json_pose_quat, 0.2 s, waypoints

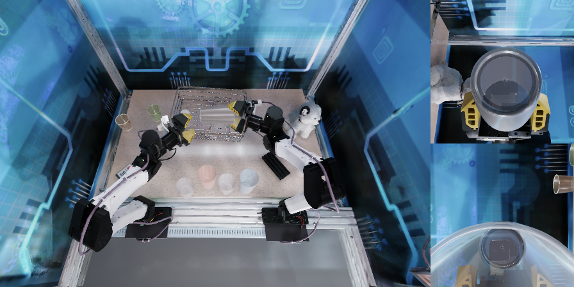R 357 -53 293, 42 91 1, 1 1 -100, 81. L 303 105 289, 71 -71 0, 1 0 100, 93. Camera -170 1 957, 50 1 -87, 1 -100 0
{"right": {"position": [0.357, -0.053, 0.293], "rotation": [0.693, -0.688, 0.149, -0.152], "gripper": 0.081}, "left": {"position": [0.303, 0.105, 0.289], "rotation": [0.653, 0.654, 0.273, 0.269], "gripper": 0.093}}

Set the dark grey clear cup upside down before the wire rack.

{"right": {"position": [0.358, -0.053, 0.290], "rotation": [0.690, -0.690, 0.156, -0.152], "gripper": 0.071}, "left": {"position": [0.303, 0.103, 0.290], "rotation": [0.653, 0.653, 0.270, 0.271]}}
